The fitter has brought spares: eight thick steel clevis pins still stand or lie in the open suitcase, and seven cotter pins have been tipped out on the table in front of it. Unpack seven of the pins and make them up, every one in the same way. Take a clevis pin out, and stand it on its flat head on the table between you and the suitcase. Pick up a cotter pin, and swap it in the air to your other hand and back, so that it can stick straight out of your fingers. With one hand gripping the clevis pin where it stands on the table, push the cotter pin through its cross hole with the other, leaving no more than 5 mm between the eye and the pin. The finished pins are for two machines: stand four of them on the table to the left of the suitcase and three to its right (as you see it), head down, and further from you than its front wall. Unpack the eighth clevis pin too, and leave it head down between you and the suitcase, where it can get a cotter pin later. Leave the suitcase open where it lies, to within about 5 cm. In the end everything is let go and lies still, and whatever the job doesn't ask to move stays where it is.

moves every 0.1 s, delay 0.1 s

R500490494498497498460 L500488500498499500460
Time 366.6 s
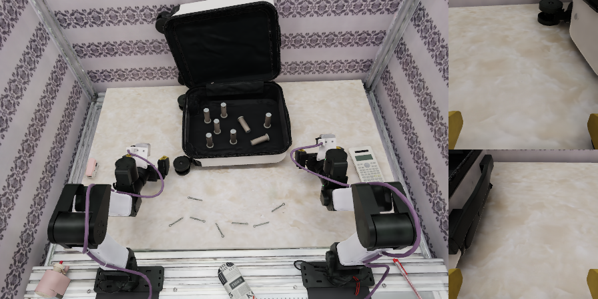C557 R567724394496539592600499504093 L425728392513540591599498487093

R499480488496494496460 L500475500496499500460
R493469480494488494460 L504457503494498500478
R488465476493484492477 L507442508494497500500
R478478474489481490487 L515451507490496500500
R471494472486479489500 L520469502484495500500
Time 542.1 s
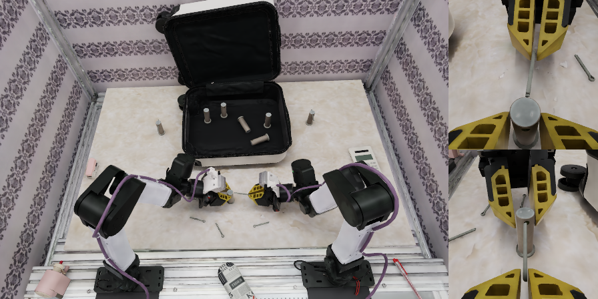C557 R508731355405529510511501599003 L494732356590543501502499400020

R500499502 L499506500499500503490
R500499502 L499507500499500503490
R500499502 L499507500499500503490
L499507499499500503490
L499507500499500503490
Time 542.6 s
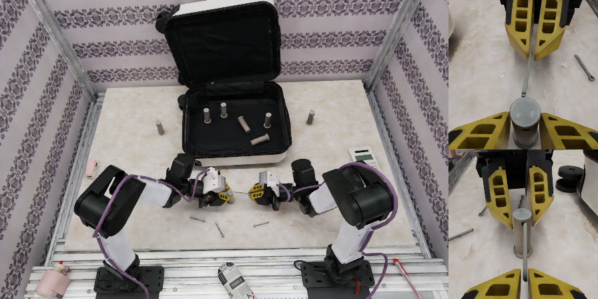C557 R508731356405529511512500599003 L494732356590543501502499400020

L499507500499500503490
R501501498 L499507500499500503490
R501502497 L499507500499500503490
R501502497 L499507500499500503490
R501502497 L499507500499500503490
R501502498 L499507500499500503490
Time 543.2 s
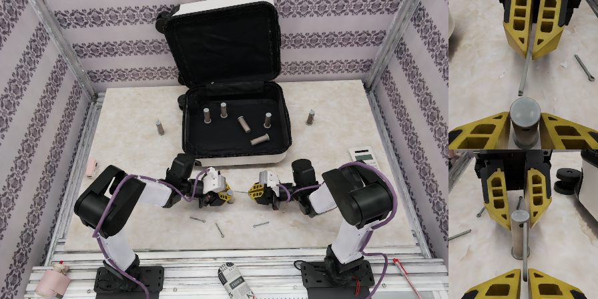C557 R508730356405528512512498599003 L494732356590543501502499400020

L499507500499500503490
L499507500499500503490
L499507500499500503490
R499500499 L499507500499500503490
R496501500501499500498 L499507500499500503490
R494501500 L499506500499500503490
R494501501 L499507500499500503490
R495501502 L499507500499500503490
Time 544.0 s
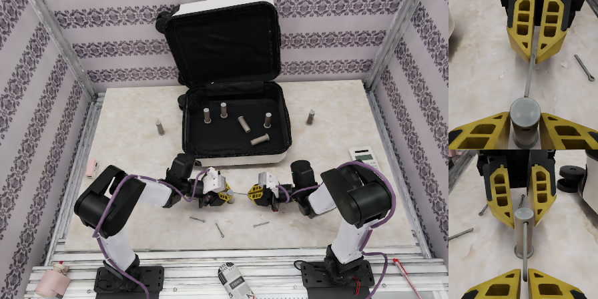C557 R507731355405529511511499599003 L494732356590543501502499400020

R495502501 L499507500499500503490
R494504501 L499506500499500503490
R495506500 L499507500499500503490
R496507499 L499507500499500503490
R498507497 L499507500499500503490
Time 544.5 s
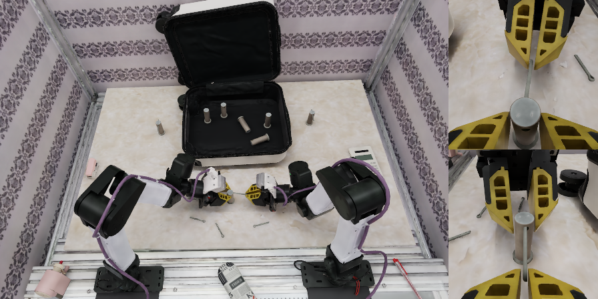C557 R506732356404527511511496599003 L494732356590543501502499400020

R499508496 L499506500499500503490
R499508494498501498498 L499507500499500503490
R499507492497500498498 L499507500499500503490
R499507491497500498498 L499506500499500503490
R499506490496499498498 L499506500499500503490
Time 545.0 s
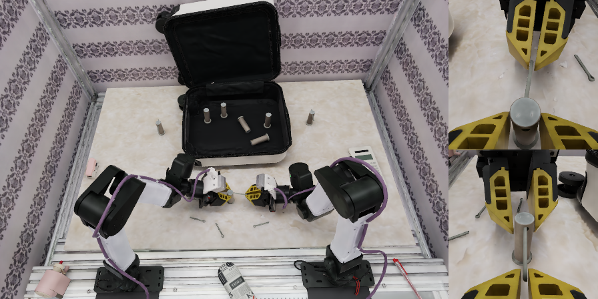C557 R506732356404526513512494599003 L494732356590543501502499400020

R499505490496499498498 L499506500499500503490
R499505490495499498498 L499507500499500503490
R499505490495499498498 L499507500499500503490
R499505490495498498498 L499507500499500503490
R500505490495498498498 L499506500499500503490
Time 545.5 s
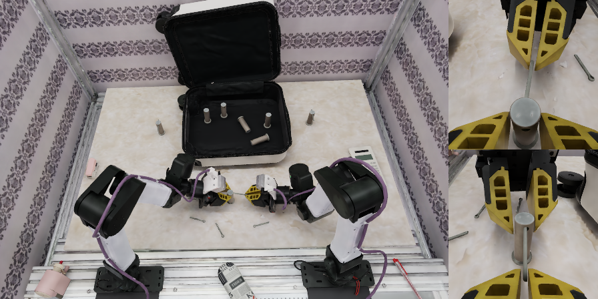C557 R506732355405526514513494599003 L494732356590543501502499400020

R500500500500500500498 L499506500499499503490
L499506500499499503490
L499507500499499503490
L499507500499499503490
L499507500499499503490
L499507500499499503490
L499506500499499503490
L499506500499499503490
L499507500499499503490
L499506500499499503490
L499506500499499503490
L499506500499499503490
R500499503496495497498 L499507500499499503490
R500498505493490495498 L499507500499499503490
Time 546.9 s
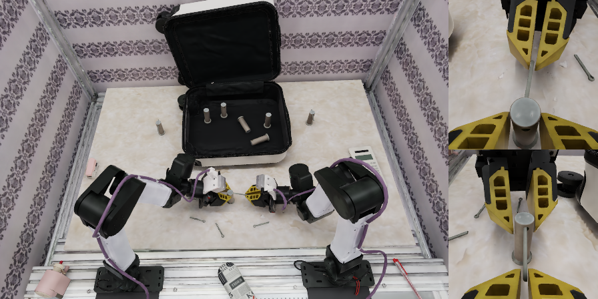C557 R506732355405527514513494599003 L494732356590543501501499400020

R500495508493487492498 L499506500499499503490
R501494508496488489498 L499506500499499503490
R502494507499491490498 L499507500499499503490
R504493507501492489498 L499506500499500503490
R504491508502492489498 L499507499498500503490
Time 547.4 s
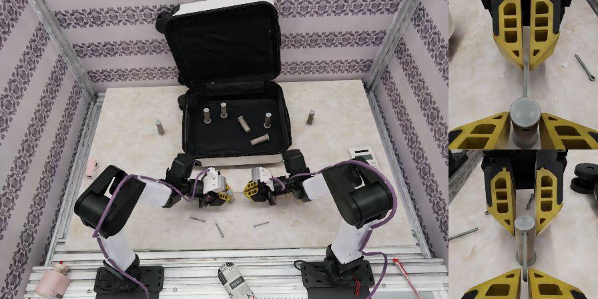C557 R504731357406535497498502600003 L494732356590543501502499400020

R502491507503495492498 L499507499498500503490
R499492506504498495498 L499506499499500503490
R495493505505500497498 L499506499498500503490
R491491506505500498498 L499506499498500503490
R489491507505501498498 L499506499498500503490
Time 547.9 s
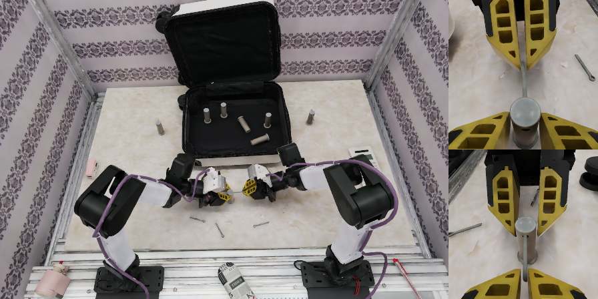C557 R503730357409541491491503600003 L494732356590543501502499400020

R488492506504501498498 L499506499498500503490
R488492506503501499498 L499506499498500503490
R488492506503501499498 L499506499498499503490
R488492506 L498506500498499503490
R488493506 L498506500498499503490
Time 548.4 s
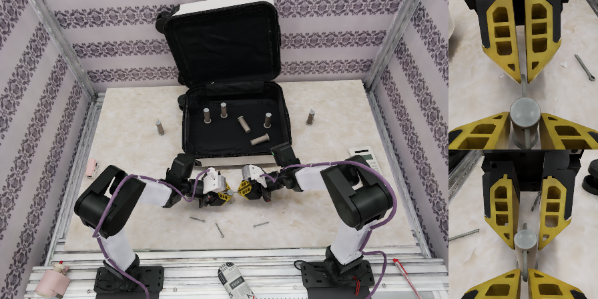C557 R500730357410542491491502600003 L494732356590543501502499400020

R489493506 L499506500498499503490
R489493506 L498506500498499503490
R488493506 L498507500498499503490
R489493506 L498506500498499503490
R491493507 L498506500498499503490
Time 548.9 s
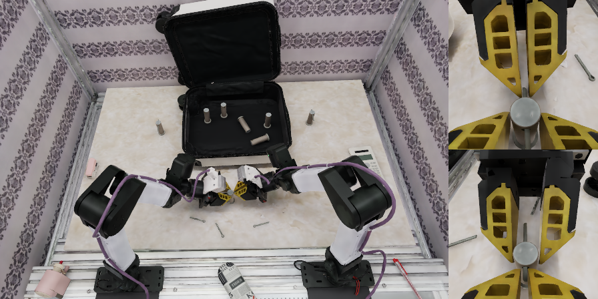C557 R497730357410544492492502600003 L494732356590543501501499400020

R492492507503500502498 L498506500498499503490
R492492507503500502498 L498506500498499503490
R492493507504500502498 L498506500498499503490
R492492507504500502498 L498506500498499503490
R492492507504499502498 L498506500498499503490
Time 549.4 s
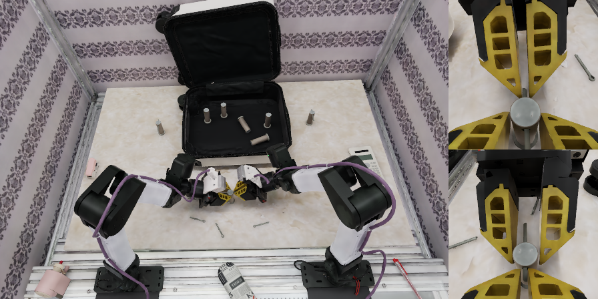C557 R497730357410544492493504600003 L494732356590543501501499400020

R492493507505499502498 L498506500498499503490
R492493507505499502498 L498506500498499503490
R492492507505499502535 L497495499498499499490
R492493507505499502535 L496484499498500495490
R500492508505499502523 L496484499499500495490
R511491512505501502500 L497485498499500495490
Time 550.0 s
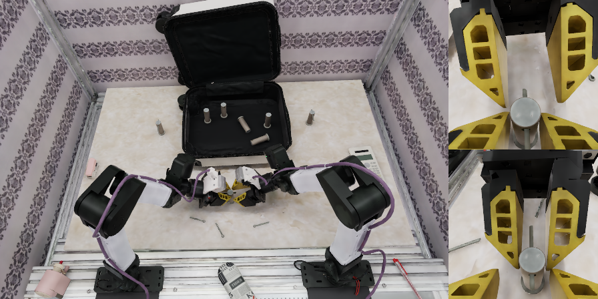C557 R495730355411544490491504599036 L494732356590543501502499400020

R521488514504504502500 L497485498499501495490
R529485512502505501500 L497485498499501496490
R528472511501509501514 L497485498499501496490
R524459509500512501514 L497485498499501496490
R517451508500516501508 L498480498500501492490
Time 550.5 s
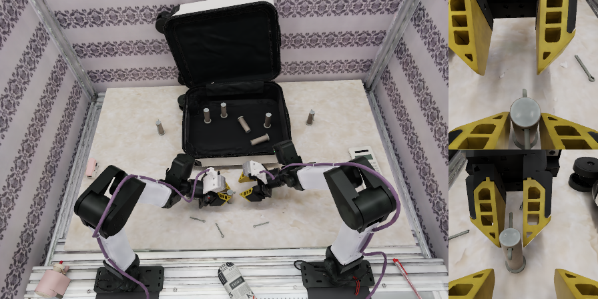C557 R501727361410544498498501600046 L494732356590543501503498400020

R515453510496521499500 L500474498501502488490
R514468509494520497500 L503472499503503487490
R515474514492524496500 L503462503506502482490
R516475519492527496500 L503452505508501477490
R517477526493530496500 L496447509511499476490
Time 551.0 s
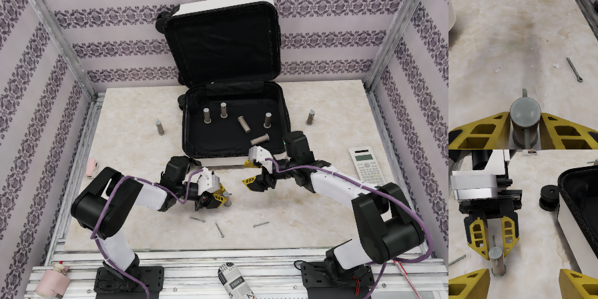C557 R504710364411543516518501598050 L490731354593538501506489401020

R516477531495531497500 L490443512513497477490
R517484537496532497500 L482446515515493482490
R518488540498533498500 L476448516516491487490
R519488542500533498500 L472452516515489491490
R518485545502533499500 L470457516514489493490
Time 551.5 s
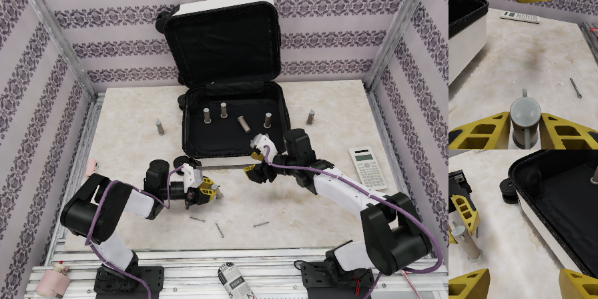C557 R509709373423551538549508587050 L481722358596523515518488402020

R518482548503533499500 L468464515512488495490
R518483550504533499500 L467470514510488497490
R519485549503534499500 L467473513508488498490
R521485548503534499500 L466474513508487499490
R521484547504534499500 L466475513507487499490
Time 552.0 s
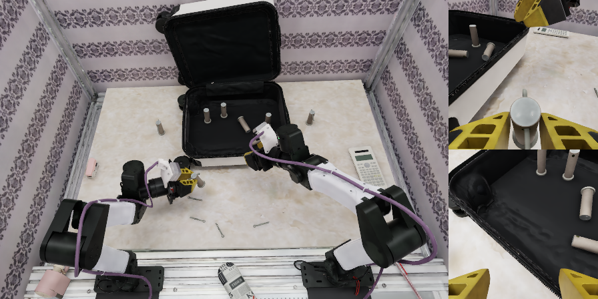C557 R513710385442556559575509565050 L466713363591519536538493408020

R523484547504534499500 L466476512506487499490
R524486545503534498500 L466477513506487500490
R525487544502534498500 L465477512506487500490
R526489541502535497500 L465477512506487501490
R527491539501535497500 L465477513506487501490
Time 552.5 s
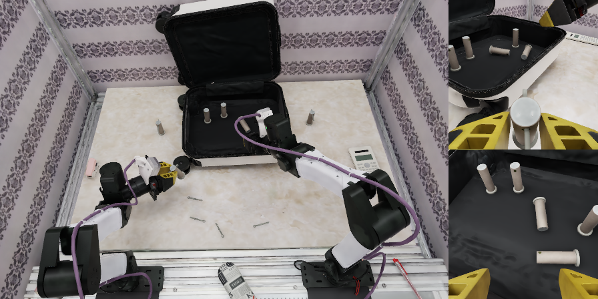C557 R516708400466558575593507536050 L450708368581519555557493418020

R528493537500535496500 L466477515506487501490
R530493536499535496500 L467476518507487502490
R531494534499535496500 L471476526508487502490
R532496531499535496500 L473475534510486503490
R531500528499534495500 L475476544511484504490
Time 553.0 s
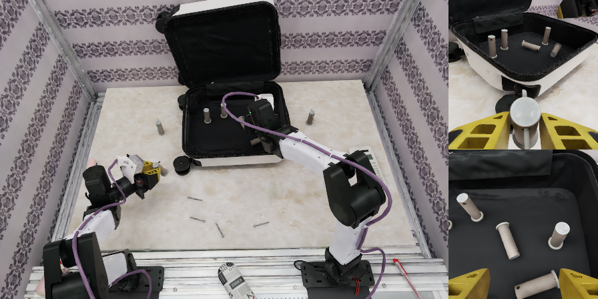C557 R520708415495560580600506502050 L438708371570521568571488431020

R531503525498533494500 L474477553512482505490
R530504520498531494500 L472475559514480506490
R529505516498528494500 L472471562516480507490
R528504511498525494500 L475467560518481507490
R527503508499521494500 L475465561519481507490
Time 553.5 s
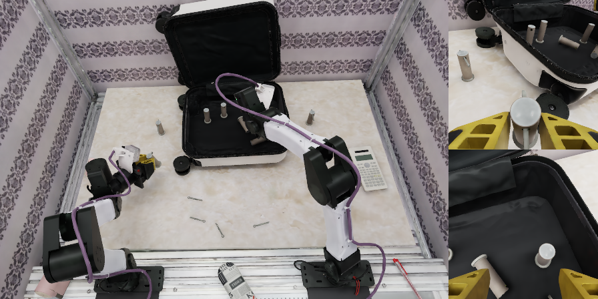C557 R523710425520563575596504471050 L429714383554528579584485448020

R526502506499519494500 L475465562519480507490
R526501504499517493500 L475464561519481507490
R524500505500516493500 L475462561519480506490
R525500504499515493500 L474461560520480506490
R524500504499514493500 L474461561520480506490
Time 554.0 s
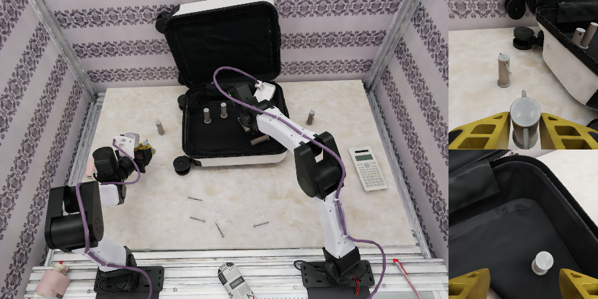C557 R525713429531564570590503457050 L422718398536532588593488466020

R524500504499514493500 L474461561520479506490
R525498502500512493500 L473460561520479506490
R524497500500510493500 L474458561520479506490
R524496498500508493500 L474459560519479506490
R522495500501507493500 L475461557518480506490
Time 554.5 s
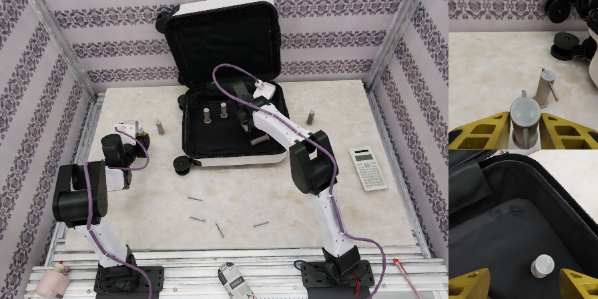C557 R526715430536565567587502451050 L415722414516534593599492486020

R521494501501506493500 L478470550513483506490
R521494501501506493500 L482480542508485505490
R517495500501505494500 L487491532503489504490
R514496501501504496500 L491499526499492503490
R510498501500503497500 L494493522502494503490
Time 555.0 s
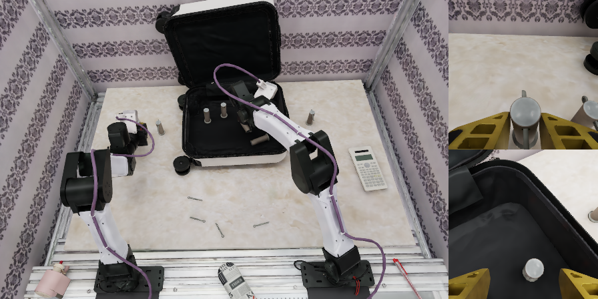C557 R529714430541563566585499448050 L410725425502538592600495499020

R505499501 L495491521503495503490
L496488521505496504490
L497482523508497504490
R499502499 L497481523509497504490
R498501499 L497484522508497504490
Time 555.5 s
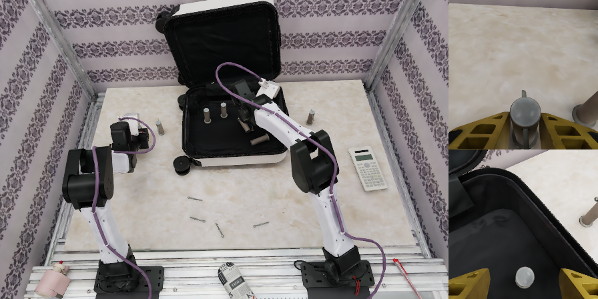C557 R531713430544562565584497446050 L409733424501548588600495502020

L497485522508497504490
L497488520507497504490
L498491518507497504490
L498491518507497504490
L498493517506498504490
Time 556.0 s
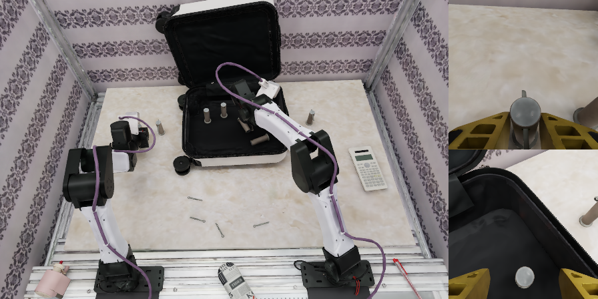C557 R531713430544562565584497446050 L409733425501548588600495502020

L498496516505498504490
L498499515505498504490
L498502514504498504490
L498501514504498504490
L498501513504498504490
L498501513504498504490
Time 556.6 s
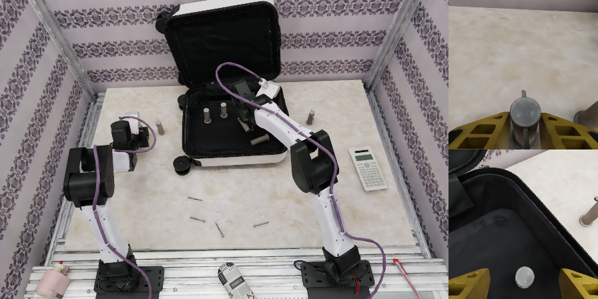C557 R531713430544562565584497446050 L409733426501547588600495502020

L498501512504498504490
L498501512503497504490
L498501512503497504490
L498501510502498503490
L498501505501498502490
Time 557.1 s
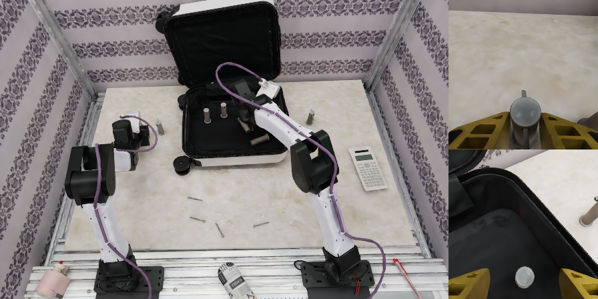C557 R531713430544562565584497446050 L409733428499545589600496503020

L497501503
L497501503
L498501503
L498501501
L498501501
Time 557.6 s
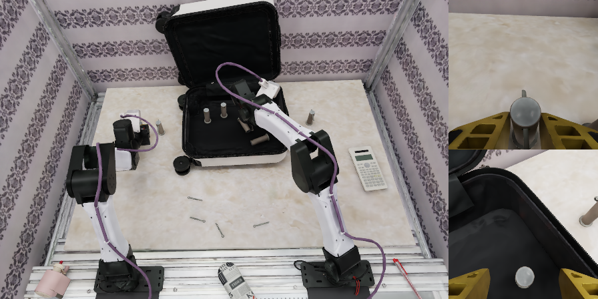C557 R531713430544562565584497446050 L409733429498545589600497504020

L498501500
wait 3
R501507502 L500500499500500501532
R502514503 L501499498500500501532
R502521504 L501499498500500501525
R502528506 L502498498
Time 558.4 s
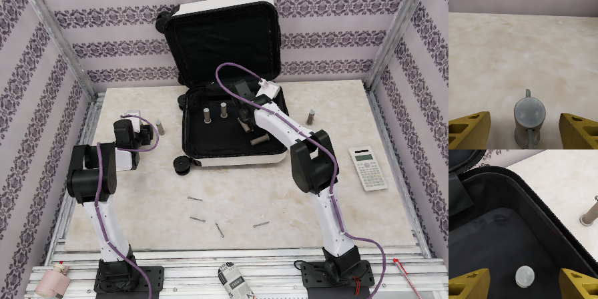C557 R531714430544562565584497446050 L408733429496545589600498505050

R502528507 L504491494
R501524508 L504484489
R501517508503500502500 L505473481
R501513508503500502500 L506462473
R501511507503500501500 L508454468500505501480
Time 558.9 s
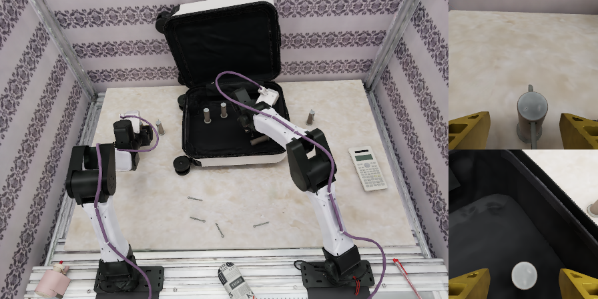C557 R531723430544563563584495446050 L408732427495546589600498506051

R501512506 L509454466500508502480
R501513505 L514468461496513504489
R502513504 L518482455492518506500
R502512504 L522492452489523508500
R501512504 L523495450487526509500
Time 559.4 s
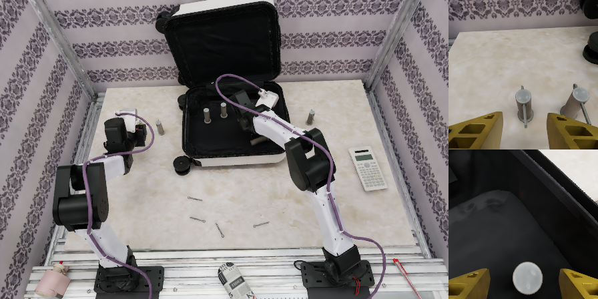C557 R531726430544563564584496446050 L411717417500546589600505497031

R501509504 L524495449487528510500
R501507504 L526497447487529510500
R502505504 L527499445487529509500
R502504504 L527501443486529509500
R502504503 L527502441485529509500
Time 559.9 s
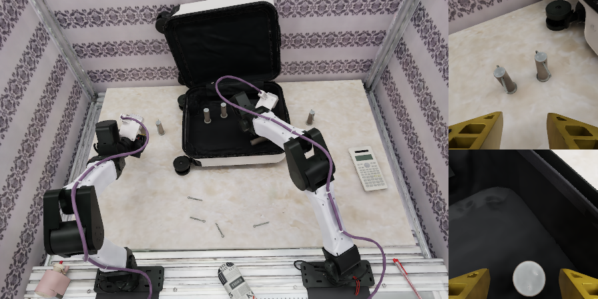C557 R531728431544563564584497446050 L417713403516557580593518468031

R502504503 L527500441486530509500
R502504503 L527496442486530508500
R502502503 L527491444488530508500
R501501501 L527487446489529507500
L528486445489529507500
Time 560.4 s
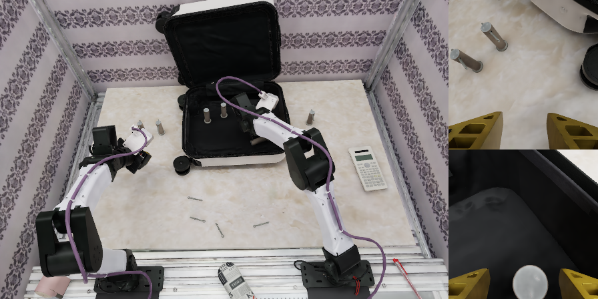C557 R531729431544563565584498445050 L423713387527573563576524439031

L530488445488530507500
L532490445488530507500
L534496449487529506500
L535502453487528507500
L536508460487527507500
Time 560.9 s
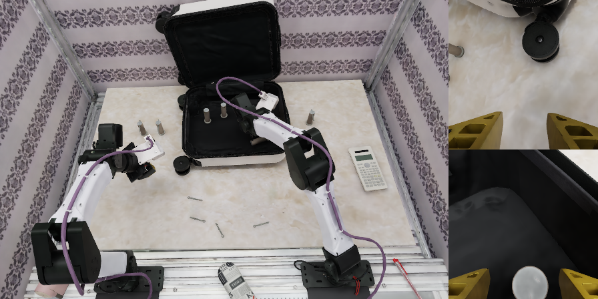C557 R531729432544562565584498446050 L432711374534584543548524415031

L536514465487526509500
R500498500500500500460 L534520469486524509500
R500499500500500500460 L532522470486524510500
R500498500500500500468 L530520472486523510500
R500499500500500500481 L530518473487523510500
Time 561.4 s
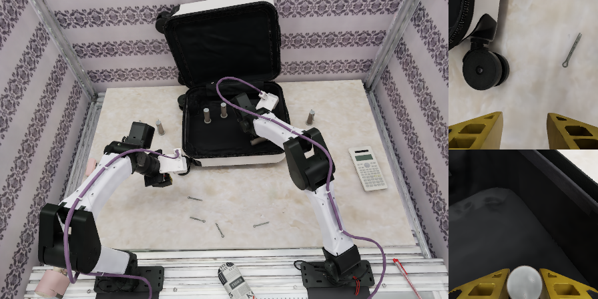C557 R532729432544562565584497446019 L447718367533592521514517402031

R500499500500500500481 L527517473487521510500
R500499500500500500481 L524516473487520510500
L513509476489513507500
L507509477490510506500
L504509477490508505500
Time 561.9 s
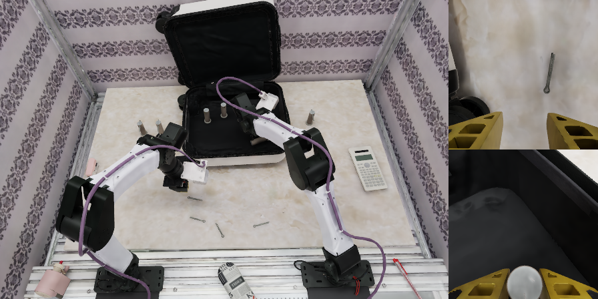C557 R532729432544562565584497446019 L459726364524597506487509401031

L502507479491506504500
L503508479491506503500
L501507480492505502500
L500505481492504501500
L500506482492503501500
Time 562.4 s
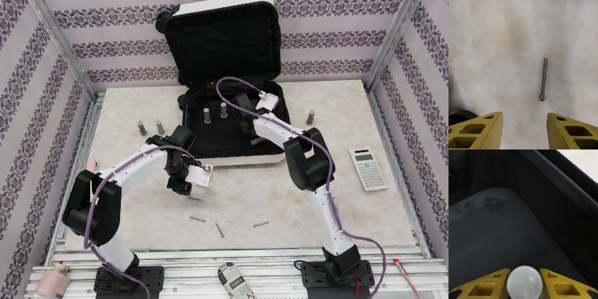C557 R532729432544562565584497446019 L461730363520598501480505402031

L500506483493502501500
L500505483494502500500
L500505484494502500500
L499507484494501500500
L498510483494501500500
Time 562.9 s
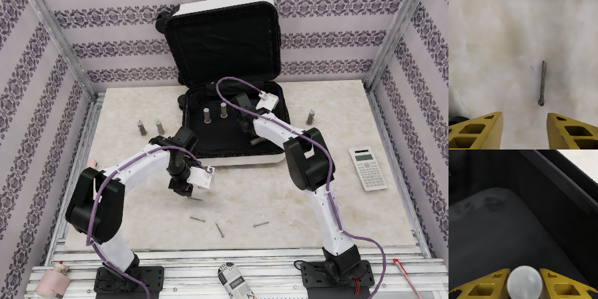C557 R532729432544562565584497446019 L462731363519598500479504402031

L498511482493501500500
L497510481493501500500
L496509480492501500500
L496507479492501500500
L496506478492501500500
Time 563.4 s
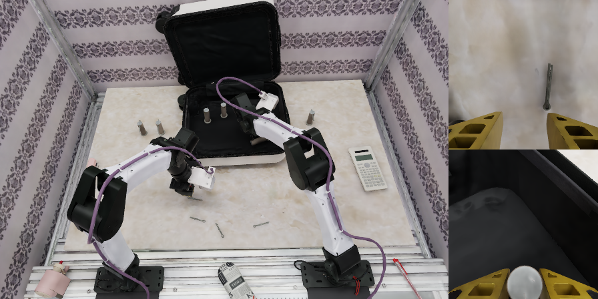C557 R532729432544562565584497446019 L463733364520598501479506402031

L495506478492501500500
L495506478492501500500
L497503481493501500500
L499499486495501499500
L500497489496501499500
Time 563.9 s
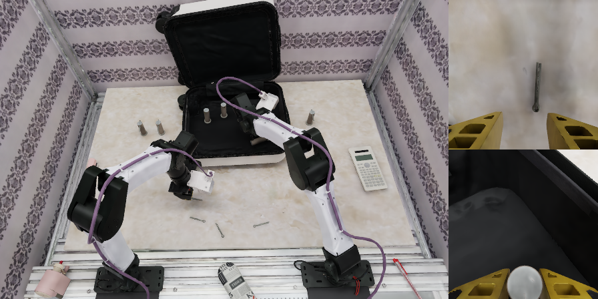C557 R532729432544562565584497446019 L461735361518598498478502402031

L500497491497500499500
L500497494
L500497497
L500496500
L500496501
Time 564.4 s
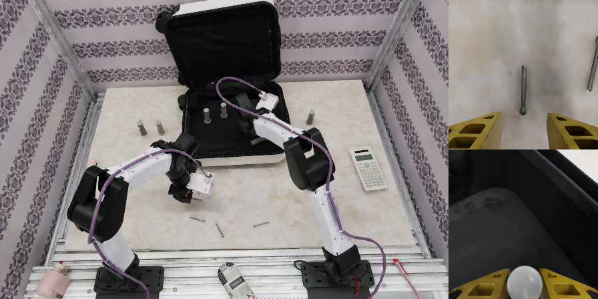C557 R532729432544562565584497446019 L461735358519598493478498403031

L500496502
L500498502
hold
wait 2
R499488500 L500506501
R499478499 L500512501500501501500
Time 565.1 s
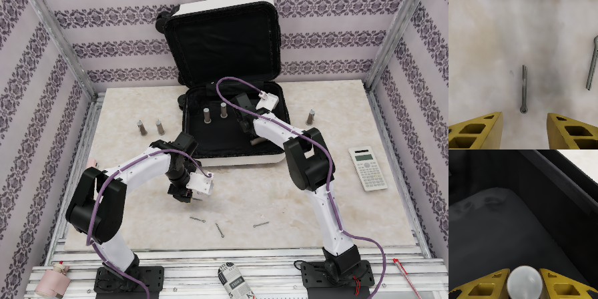C557 R532729431544562565584497446019 L461734358519598494478499403031

R499463499501499501490 L500516502
R498449501503499501490 L501517504
R497440504506498502490 L502518506
R496427506509497503490 L502518506
R497419505510496504490 L502518507
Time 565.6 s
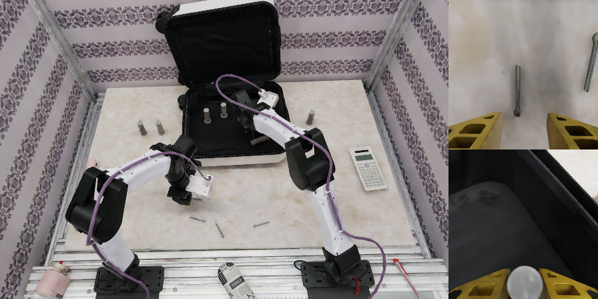C557 R532726429545567560585490448019 L461737357519598494478498403031

R497426505510497504490 L502516506
R497419505512497505490 L502517505
R498431505512498505490 L502515505
R497428501511496504490 L501516505
R495422498511494505490 L501517504
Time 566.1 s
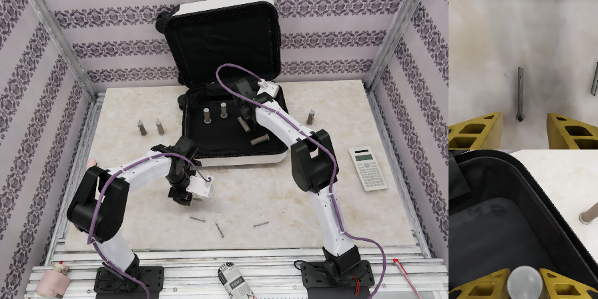C557 R531714429542567561587490452019 L461739357520598495477499403031

R496427500512495505490 L501516504
R497427501513496506490 L501516504
R493431494513495506490 L501517505
R488434486512493506490 L501519504
R483442475512491506490 L501520504
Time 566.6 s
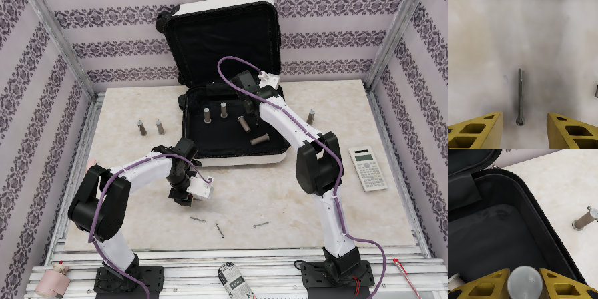C557 R531704427538567564590490457019 L461740357520598495477499403031

R478452466512489505490 L501520504
R474463464511488506490 L501517505
R472467470513488507490 L501514504
R472468474514489509490 L501512504
R473467474514489509490 L501512504
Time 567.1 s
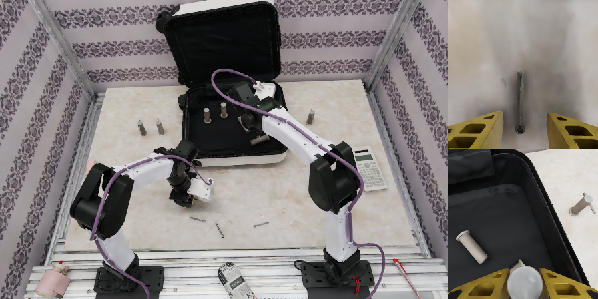C557 R525700411529569567595488471019 L461743357519598494477499403031

R472464474515489510490 L501512503
R472463474515489511490 L501512503
R472465473515490511490 L500510503500501501469
R472467473514490511490 L500506502500501500469
R472469472513490511490 L499503502501501501490
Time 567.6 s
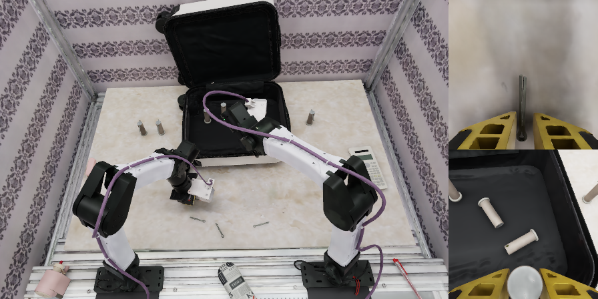C557 R518700397518568571598489485019 L461744358520598494477498403007

R473470472513490511490 L499503502
R473470472512490511490 L499494502502501501500
R473470471512490512490 L498485502504502501500
R473471471512491512490 L497474502510503502498
R474472470511491512490 L496464501516504502498
